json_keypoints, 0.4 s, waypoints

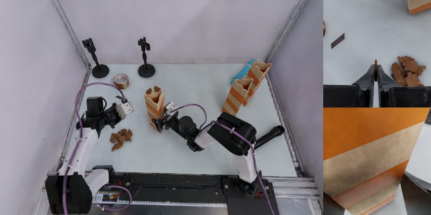R 315 91 98, 65 76 -4, 76 -65 0, 73. L 282 262 146, 61 -48 -63, -77 -52 -36, 2. Camera -184 21 963, 53 6 -85, 4 -100 -4
{"right": {"points": [236.7, 0.1, 102.8, 280.0, 121.2, 98.4, 350.3, 60.4, 98.4]}, "left": {"points": [208.4, 318.6, 221.4, 273.5, 255.9, 141.7, 290.5, 267.3, 149.7]}}

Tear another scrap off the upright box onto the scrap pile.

{"right": {"points": [234.6, -2.7, 96.1, 280.2, 116.2, 87.6, 345.9, 59.3, 88.0]}, "left": {"points": [177.1, 332.6, 132.8, 243.2, 272.8, 51.8, 258.7, 282.8, 59.6]}}
